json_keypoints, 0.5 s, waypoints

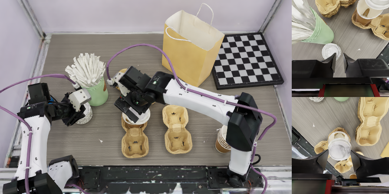R 224 61 146, 27 39 -88, 82 -57 0, 77. L 222 273 130, 49 -56 -67, -82 -55 -14, 26. Camera -176 23 951, 49 0 -87, 0 -100 -1
{"right": {"points": [192.3, 15.1, 252.1, 184.5, 88.8, 146.0, 264.2, 33.8, 146.1]}, "left": {"points": [163.5, 340.0, 210.8, 203.7, 260.6, 127.1, 241.2, 285.9, 133.7]}}

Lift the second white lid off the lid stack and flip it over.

{"right": {"points": [192.3, 15.3, 252.6, 185.1, 88.8, 146.6, 263.6, 34.6, 146.7]}, "left": {"points": [167.4, 346.5, 185.6, 210.1, 265.8, 104.4, 248.7, 289.0, 114.8]}}
